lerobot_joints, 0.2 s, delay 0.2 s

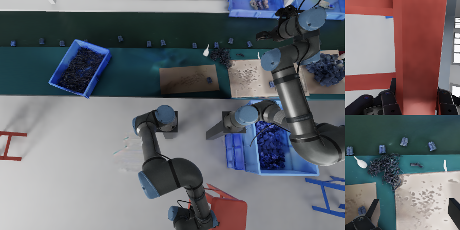R joints -71 -54 -113 -77 82 16, 375 -296 413, 46 1 -89, 1 -100 -1, 87. L joints 112 -138 -82 -174 225 61, -642 -72 16, -27 -88 -40, -8 -39 92, 42. Camera -251 199 1157, 25 0 -97, 1 -100 0
{"right_j1.pos": -71.3, "right_j2.pos": -54.0, "right_j3.pos": -112.6, "right_j4.pos": -76.6, "right_j5.pos": 82.3, "right_j6.pos": 15.9, "right_grip.pos": 99, "left_j1.pos": 112.0, "left_j2.pos": -137.6, "left_j3.pos": -82.4, "left_j4.pos": -174.4, "left_j5.pos": 224.7, "left_j6.pos": 60.9, "left_grip.pos": 47}

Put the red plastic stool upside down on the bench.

{"right_j1.pos": -71.3, "right_j2.pos": -54.0, "right_j3.pos": -112.6, "right_j4.pos": -76.6, "right_j5.pos": 82.3, "right_j6.pos": 15.9, "right_grip.pos": 99, "left_j1.pos": 110.9, "left_j2.pos": -134.6, "left_j3.pos": -86.1, "left_j4.pos": -176.3, "left_j5.pos": 226.3, "left_j6.pos": 58.8, "left_grip.pos": 1}
